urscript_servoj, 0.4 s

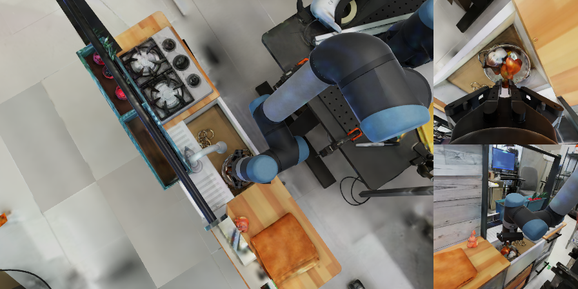R joints -185 -32 102 -171 -101 206, 642 30 108, 17 -21 -96, 54 84 -8, 14. Camera 750 94 1411, -8 -13 -99, -85 52 0
servoj([-3.2306, -0.5619, 1.7866, -2.9921, -1.7583, 3.5920])
rq_move(212)

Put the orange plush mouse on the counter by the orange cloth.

servoj([-3.2093, -0.5589, 1.7605, -2.9662, -1.7627, 3.6132])
rq_move(255)
